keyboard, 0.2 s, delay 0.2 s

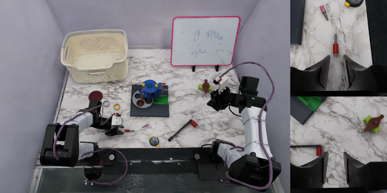R 332 762 408, -48 67 57, 76 -1 65, 35. L -117 907 307, 86 50 -2, -1 -3 -100, 32. Camera 940, 1 87 49, 100 -1 0

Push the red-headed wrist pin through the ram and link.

L> d4 f3 x1
